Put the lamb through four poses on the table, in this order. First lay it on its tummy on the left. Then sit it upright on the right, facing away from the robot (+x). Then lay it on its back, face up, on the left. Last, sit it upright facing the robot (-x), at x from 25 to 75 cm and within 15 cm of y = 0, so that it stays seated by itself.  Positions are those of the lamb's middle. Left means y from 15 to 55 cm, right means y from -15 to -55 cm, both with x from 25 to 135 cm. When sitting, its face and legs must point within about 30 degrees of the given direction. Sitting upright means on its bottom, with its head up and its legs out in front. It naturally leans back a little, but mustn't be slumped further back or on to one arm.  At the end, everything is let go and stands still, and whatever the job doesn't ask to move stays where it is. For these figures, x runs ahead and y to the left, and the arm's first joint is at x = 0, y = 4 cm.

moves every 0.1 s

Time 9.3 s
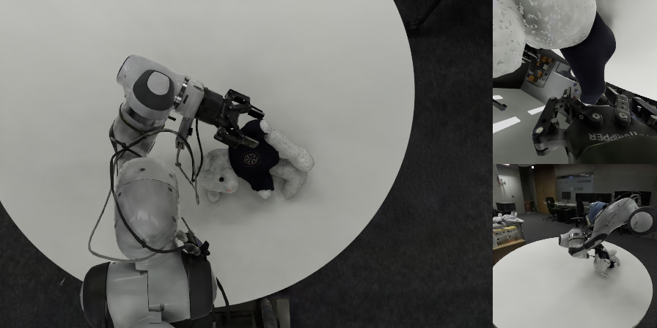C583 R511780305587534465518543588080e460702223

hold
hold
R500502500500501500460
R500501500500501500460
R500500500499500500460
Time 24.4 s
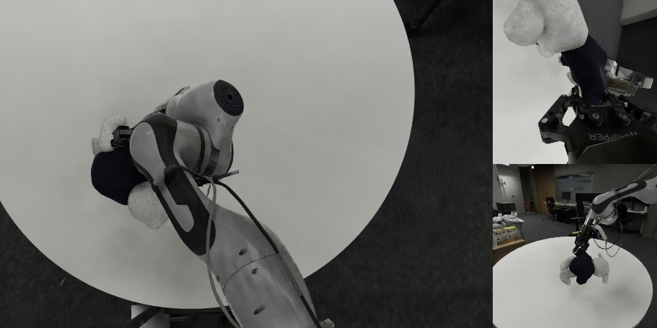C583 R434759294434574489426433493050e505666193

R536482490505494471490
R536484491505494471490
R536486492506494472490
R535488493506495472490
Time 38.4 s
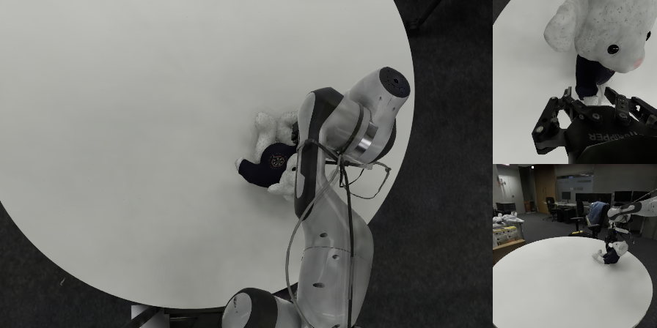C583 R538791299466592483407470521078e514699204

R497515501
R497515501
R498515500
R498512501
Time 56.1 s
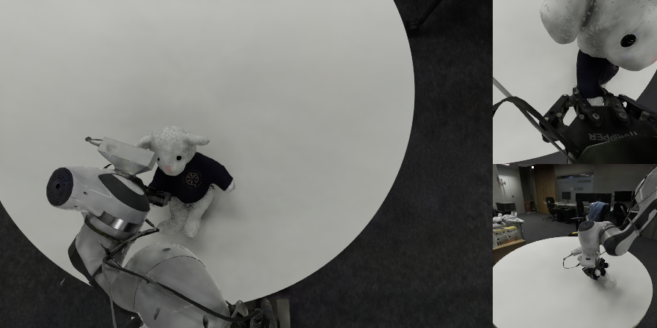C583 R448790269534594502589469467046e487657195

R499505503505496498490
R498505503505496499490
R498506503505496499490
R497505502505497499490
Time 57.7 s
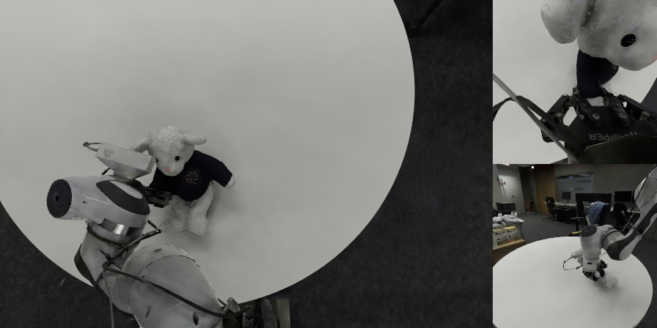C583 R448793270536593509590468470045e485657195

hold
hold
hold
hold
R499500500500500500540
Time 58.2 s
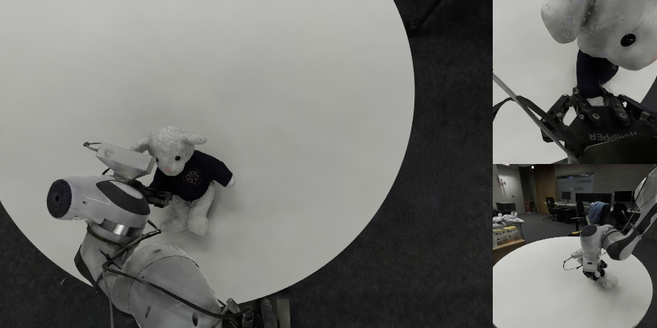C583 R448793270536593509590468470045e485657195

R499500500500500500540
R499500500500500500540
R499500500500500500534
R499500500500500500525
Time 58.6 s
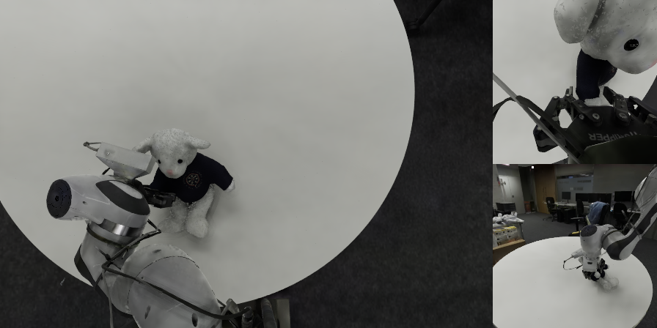C583 R448793270536593509590468470078e485656195

R499501499500500500515
R499501499500500500505
hold
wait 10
R492479498
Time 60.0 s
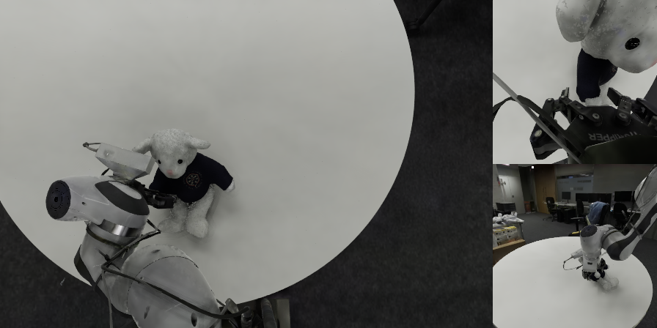C583 R448793270536593509590468470088e485656195

R484457496
R481436495
R484422493
R492417492499498497500e459453439
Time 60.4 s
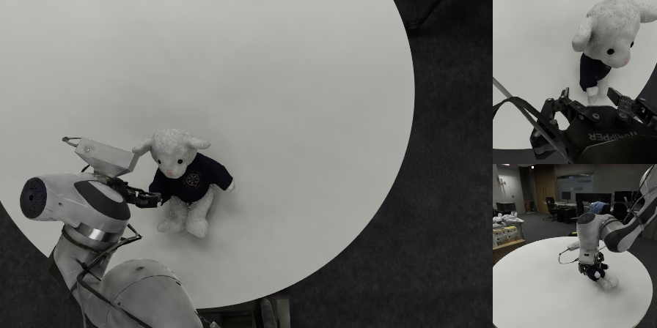C583 R439777270533594510590471468088e481650188

R498417491498498497500e450455432
R505442492498498496500
R510465493499498496500
R510486493498498496500
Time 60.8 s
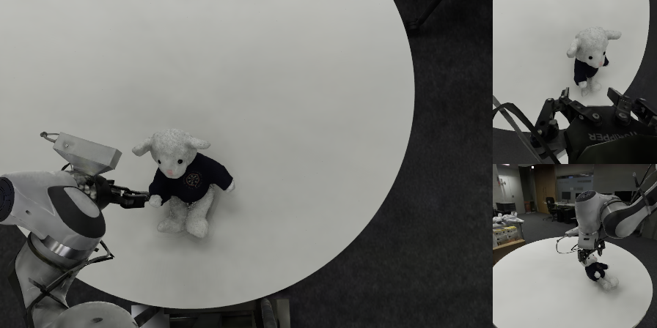C583 R438760269536593511590469468088e471640175

R508496494497499499500
R505499496497499501500
R503498498497499502500
R501497500
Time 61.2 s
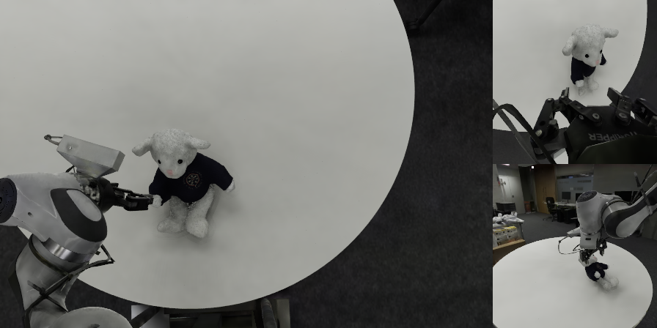C583 R440761268536593509589468469088e470640173

R499497501
R497497501
R497497502
R498497502
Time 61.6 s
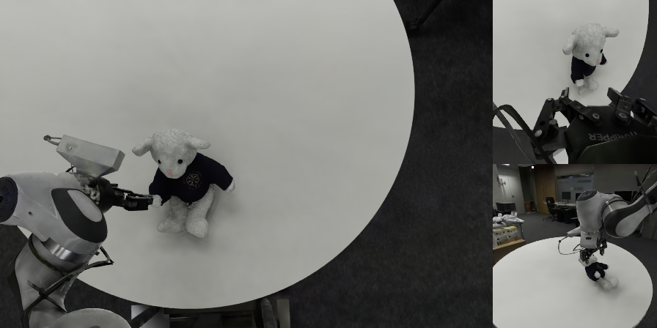C583 R440760268536593508590468470088e469639173

R499498502
R500499502
hold
hold
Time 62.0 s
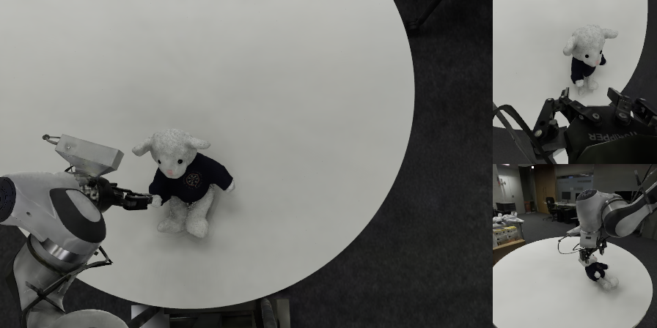C583 R440759268536593509590468470088e469639172

hold
hold
hold
hold
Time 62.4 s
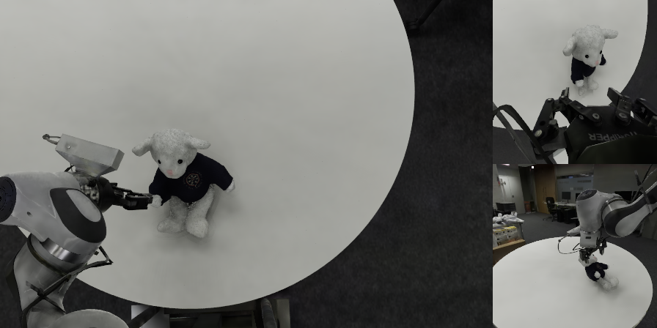C583 R440759268536593509590468470088e469639172

hold
hold
hold
hold
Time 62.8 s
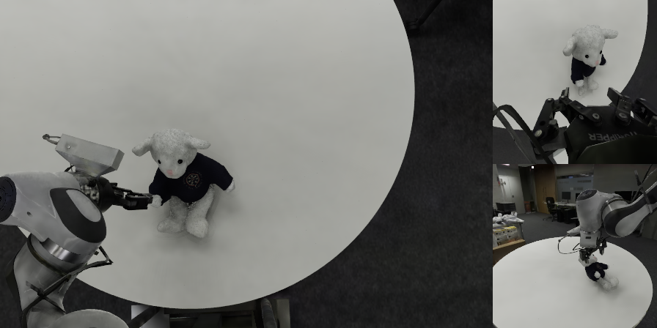C583 R440759268536593509590468470088e469639172

hold
hold
hold
hold
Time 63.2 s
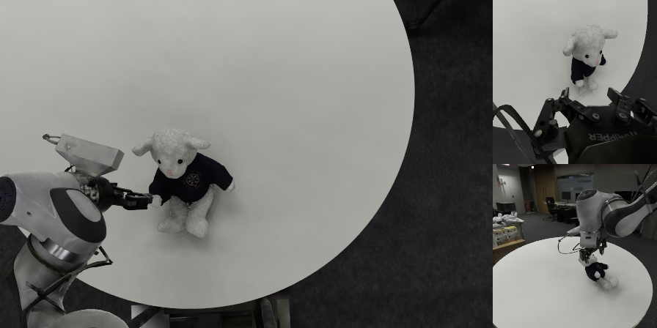C583 R440759268536593509590468470088e469639172

done
